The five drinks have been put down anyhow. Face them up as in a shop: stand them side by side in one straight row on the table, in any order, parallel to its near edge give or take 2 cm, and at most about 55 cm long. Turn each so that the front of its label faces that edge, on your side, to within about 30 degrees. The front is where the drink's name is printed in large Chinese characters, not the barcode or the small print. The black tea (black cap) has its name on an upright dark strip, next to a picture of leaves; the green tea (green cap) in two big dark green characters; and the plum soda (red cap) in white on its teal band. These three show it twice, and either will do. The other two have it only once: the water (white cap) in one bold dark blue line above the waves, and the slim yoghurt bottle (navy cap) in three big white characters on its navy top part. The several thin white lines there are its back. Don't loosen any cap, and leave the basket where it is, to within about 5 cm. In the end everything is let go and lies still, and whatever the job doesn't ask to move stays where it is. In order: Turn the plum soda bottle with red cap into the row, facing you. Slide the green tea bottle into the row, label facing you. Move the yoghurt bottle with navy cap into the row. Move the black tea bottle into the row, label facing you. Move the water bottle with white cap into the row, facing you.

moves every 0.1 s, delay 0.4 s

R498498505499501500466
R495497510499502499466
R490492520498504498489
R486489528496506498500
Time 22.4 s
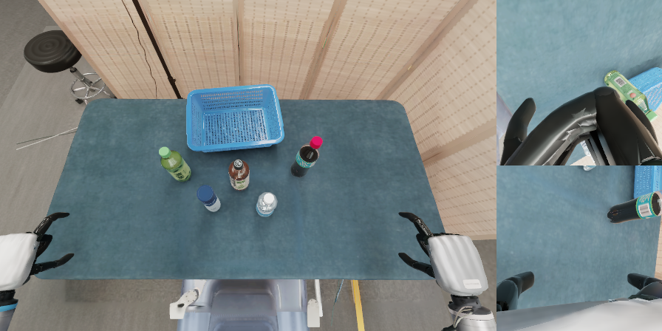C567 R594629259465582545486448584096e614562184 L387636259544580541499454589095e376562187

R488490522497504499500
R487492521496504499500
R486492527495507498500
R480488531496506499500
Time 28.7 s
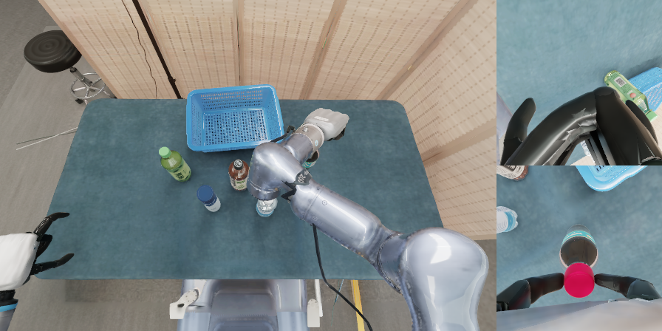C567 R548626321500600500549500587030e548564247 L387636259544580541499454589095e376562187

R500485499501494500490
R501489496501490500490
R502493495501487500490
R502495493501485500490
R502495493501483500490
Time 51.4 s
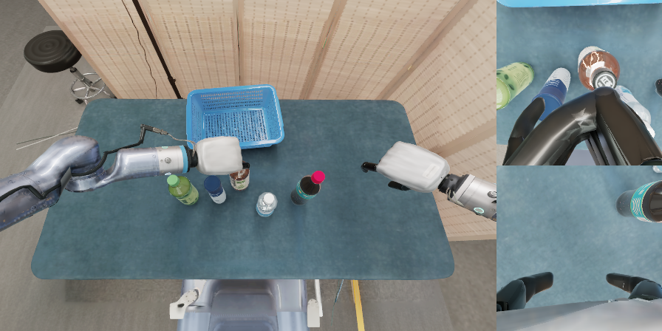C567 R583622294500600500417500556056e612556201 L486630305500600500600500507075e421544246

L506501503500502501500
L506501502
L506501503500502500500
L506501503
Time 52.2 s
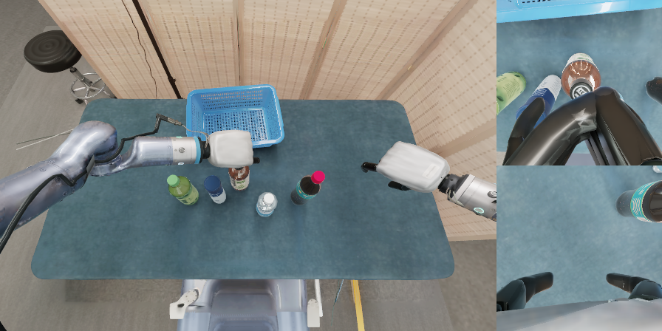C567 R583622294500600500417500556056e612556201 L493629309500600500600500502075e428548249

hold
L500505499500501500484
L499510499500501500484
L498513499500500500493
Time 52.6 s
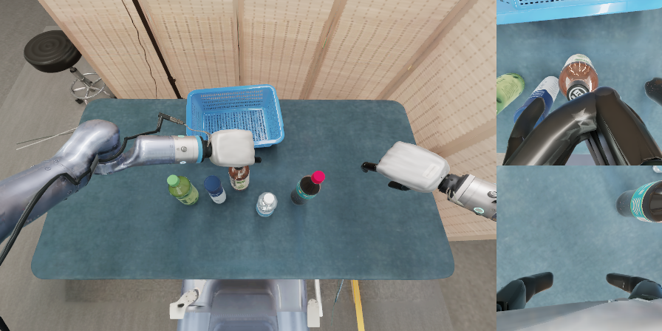C567 R583622294500600500417500556056e612556201 L493629309500600500600500502075e428549249

L498511500
L499509501
L499507502
L499507501
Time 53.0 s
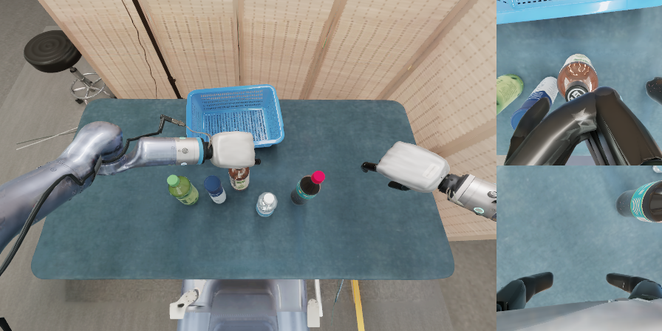C567 R583622294500600500417500556056e612556201 L494631309500600500600500501064e429550249

L500507501
L500507500
L500505500
L499502500
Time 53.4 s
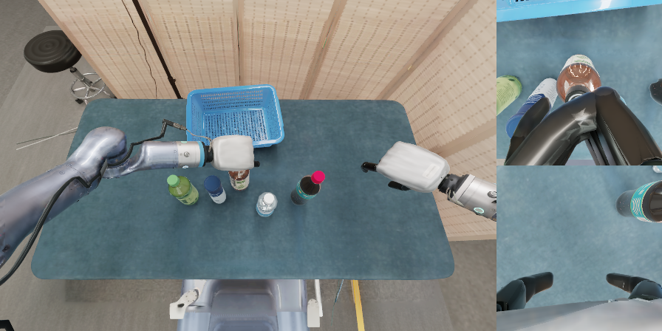C567 R583622294500600500417500556056e612556201 L493636309500600500600500501064e429554250

hold
hold
hold
hold
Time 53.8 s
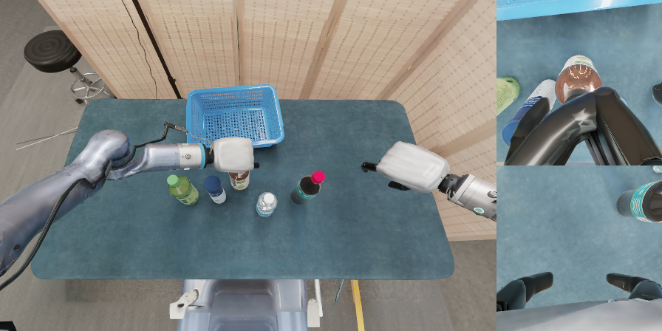C567 R583622294500600500417500556056e612556201 L493638309500600500600500501064e429555250

L500500500500500500460
L500500500500500500460
L500500500500500500465
L500500500500500500475
L500500500500500500475
L500500500500500500475
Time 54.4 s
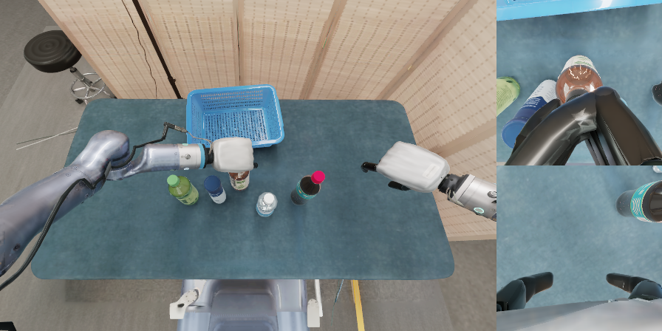C567 R583622294500600500417500556056e612556201 L493638309500600500600500501033e429556250

L500495500
L500491500
L502487499500496500490
L503486497500493500490
L506489494500489499490
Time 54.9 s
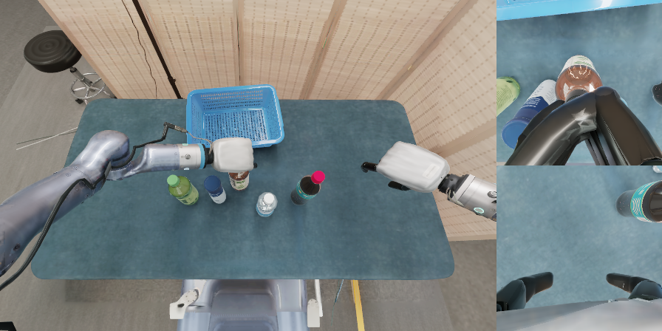C567 R583622294500600500417500556056e612556201 L493638309500600500600500501029e429555250

L506493493501485499490
L505496488499481499490
L503495496500481498490
L503497490497486498490
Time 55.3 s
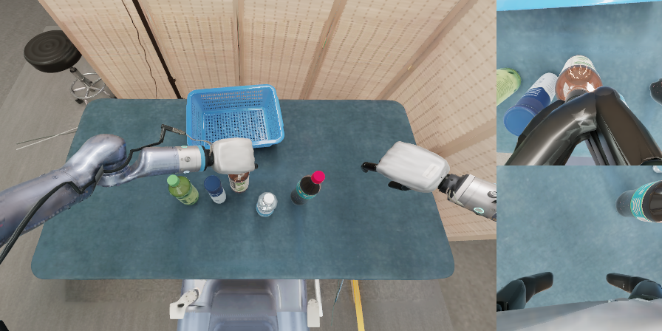C567 R583622294500600500417500556056e612556201 L494635306499600500600501507029e426550249

L508499482494488497490e515483502
L506501485494489497490e529471505
L503496495499485499490
L501495501502489500490
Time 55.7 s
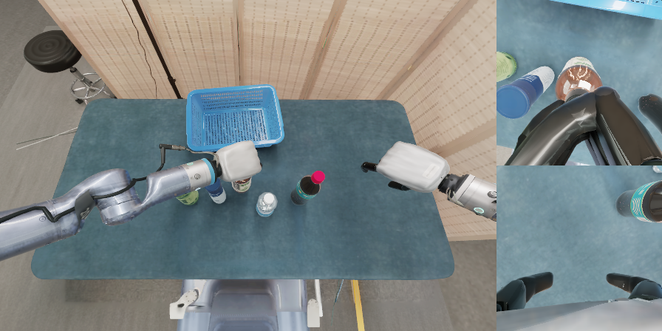C567 R583622294500600500417500556056e612556201 L495633304498600505596501526029e415550245

L505498496500491498490
L504501496501491499490
L505501495500494499490
L503501499
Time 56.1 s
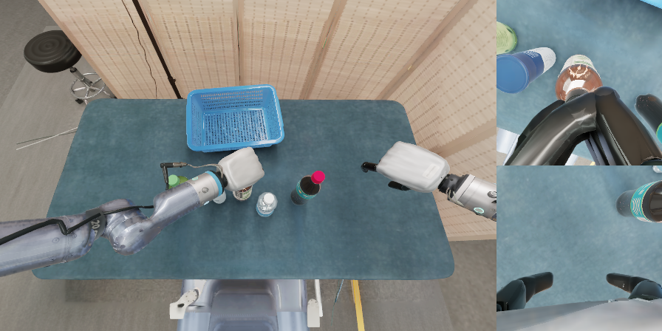C567 R583622294500600500417500556056e612556201 L497634298499600499590501543029e425542247

L501503502502499500490
L502505501501499500490
L502504501
L503503502501499500490
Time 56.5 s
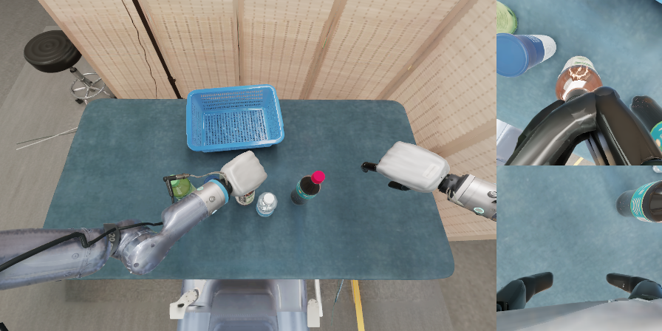C567 R583622294500600500417500556056e612556201 L498635296500600499585501552029e432540248

L502501503
hold
hold
hold
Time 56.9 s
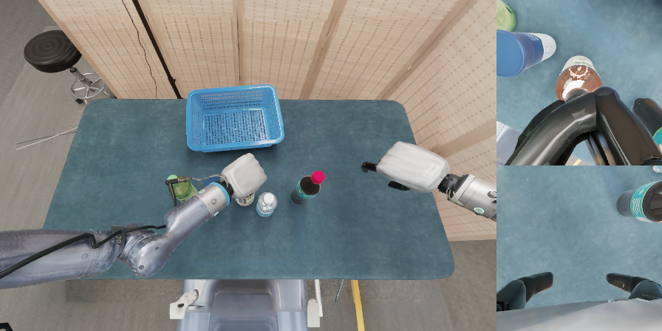C567 R583622294500600500417500556056e612556201 L498638296500600499585501553029e433542248

hold
L500501500500500500537
L500501500500500500537
L500501500500500500526
L500500500500500500506
hold
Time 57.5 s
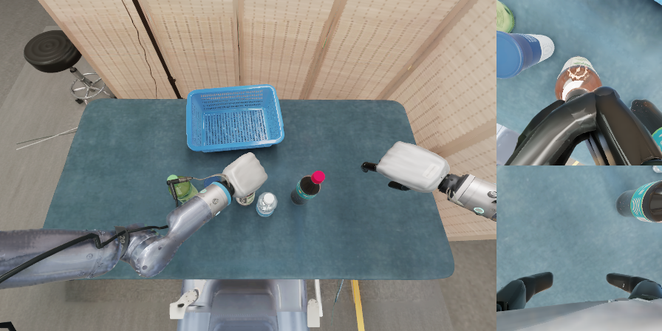C567 R583622294500600500417500556056e612556201 L498638296500600500584500554030e434542248

hold
hold
L500495500
L500490500
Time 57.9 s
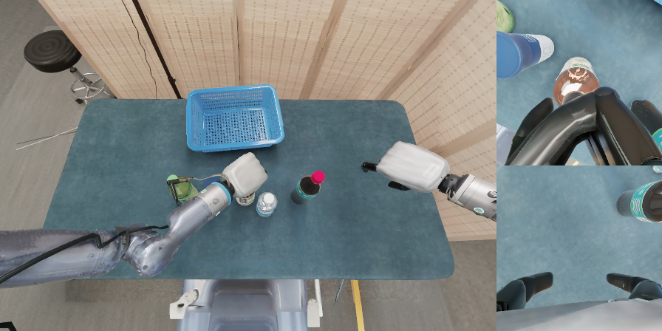C567 R583622294500600500417500556056e612556201 L498638296500600500584500554055e434542248

L501484499
L503481498
L511487494500503499500
L519495489500506499500
L524502483500509500500
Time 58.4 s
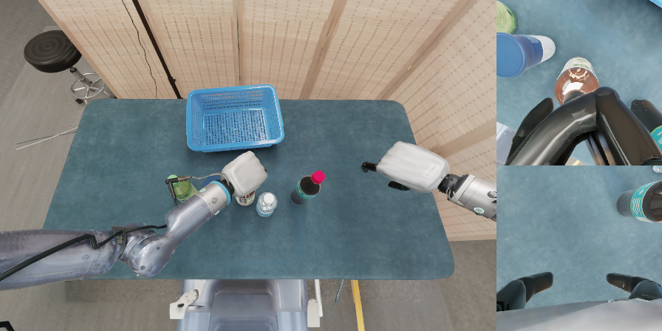C567 R583622294500600500417500556056e612556201 L498636296499600500584501554055e434540248

L525504483500509500500
L521504486499507500500
L516502490500505500500
L513504492500504500500
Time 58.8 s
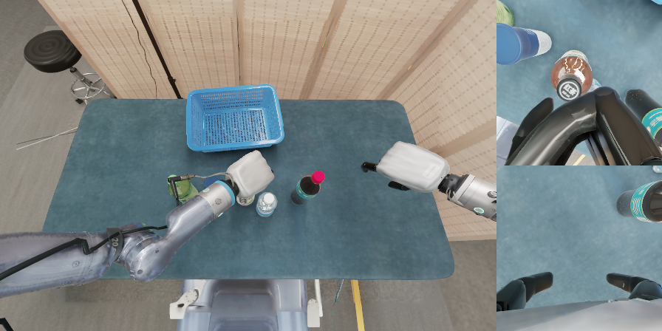C567 R583622294500600500417500556056e612556201 L503632294500600500587500549055e435537247

L511505494500504500500
L508505495500503500500
L507504495500502500500
L506503496500502500500
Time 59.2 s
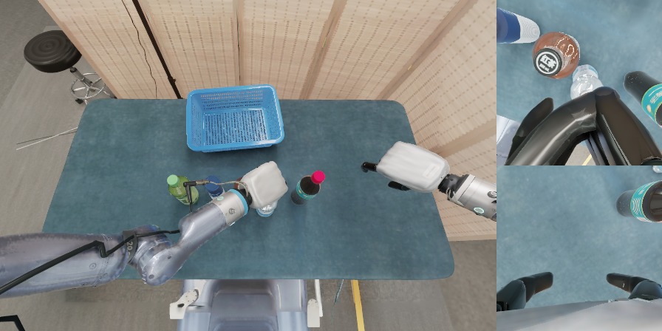C567 R583622294500600500417500556056e612556201 L510633288500600500591500541055e438539248

L506503497
L506503497500502500500
L506503497
L504502498
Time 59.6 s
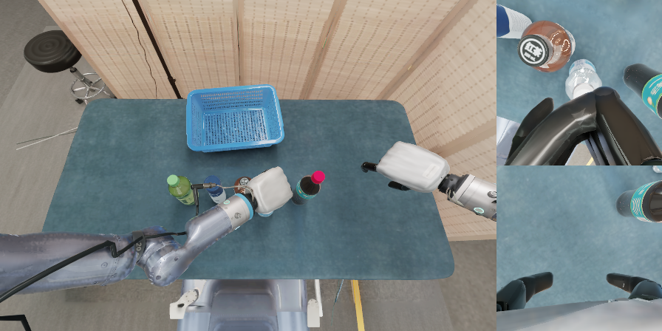C567 R583622294500600500417500556056e612556201 L513635286500600500592500538055e440541248

L502501498
L501499500
hold
hold
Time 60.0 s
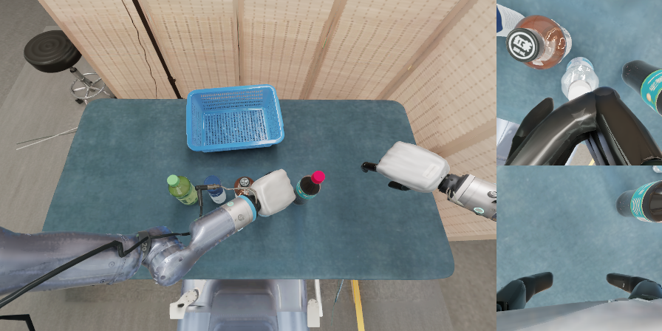C567 R583622294500600500417500556056e612556201 L515637285499600500593501536055e441542249

L501504500
L500509500
L499512501
L499511501
L499509501
L499508501
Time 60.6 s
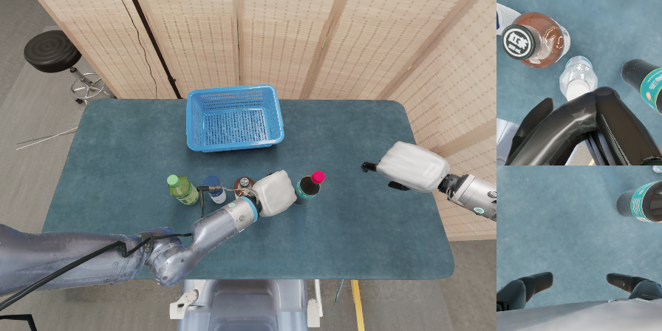C567 R583622294500600500417500556056e612556201 L516638285500600500593500536055e441543249

L499507501
L499507500
L499508501
L499506501
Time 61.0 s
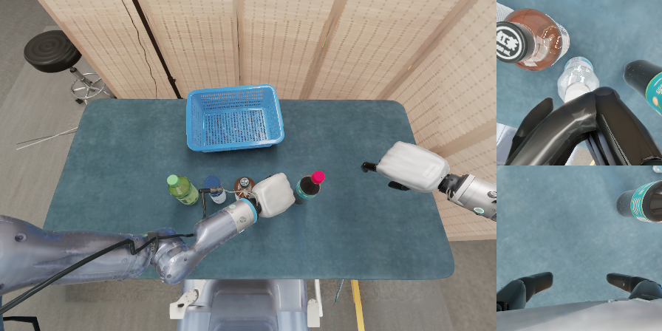C567 R583622294500600500417500556056e612556201 L516642285500600500593500536055e442547250

L499502500
hold
hold
hold
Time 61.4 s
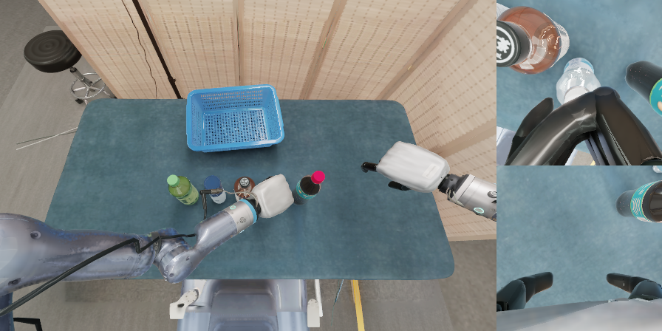C567 R583622294500600500417500556056e612556201 L516644285500600500593500536055e442549250

L499501501500501500460
L499501501500501500460
L500500501500500500467
L500499500500500500476
L500499500500500500476
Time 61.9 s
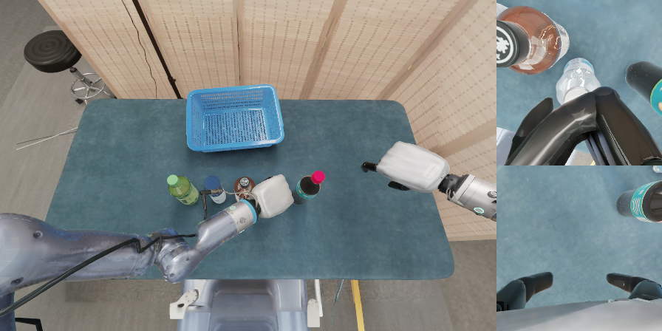C567 R583622294500600500417500556056e612556201 L516645285500600500594500535046e442550250

L500500500500500500476
L501495501
L501491501
L502487503500496499490
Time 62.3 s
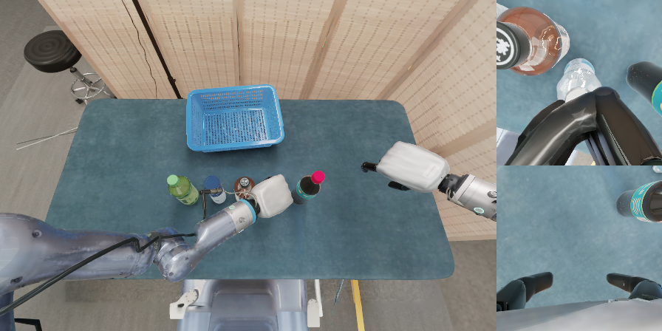C567 R583622294500600500417500556056e612556201 L515645285500600500594500535028e442550250

L504487504501493499490
L506490506501489499490
L505494508501485499490
L506498508500482500490
L507499508500481500490
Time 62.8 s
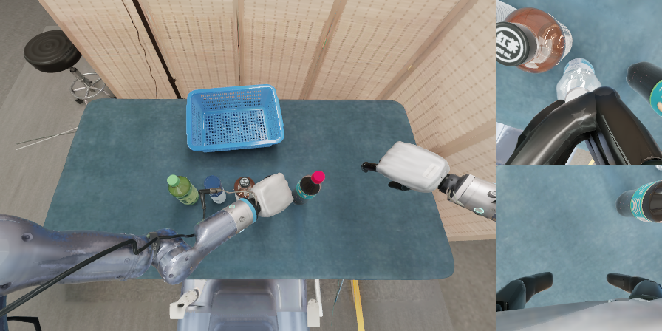C567 R583622294500600500417500556056e612556201 L515642285499600499592501539028e444547250

L509497510501481499490
L508498510501480499490
L507498509501480499490
L507498508501480500490
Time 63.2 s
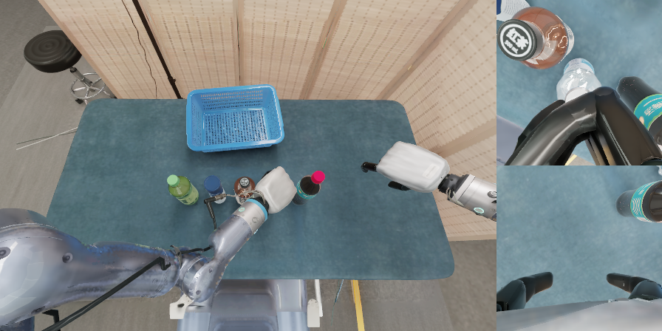C567 R583622294500600500417500556056e612556201 L517641288499600499581501558028e455545248

L507498508500481500490
L507499507500482499490
L505502507501484499490
L505504505501487499490
